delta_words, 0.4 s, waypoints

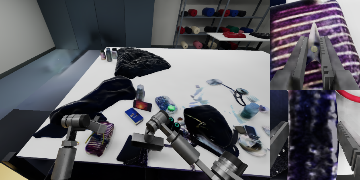R 59 726 341, -4 99 14, 99 6 -16, 44. L -216 656 463, 21 83 51, 93 0 -37, 11. Base. Camera 763, 0 61 79, 100 0 0

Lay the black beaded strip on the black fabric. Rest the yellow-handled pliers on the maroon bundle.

R left 56 away 8 tipaway 2 cw 2 tipright 3 close 15 L left 1 near 1 tipaway 0 close 11 B500500500
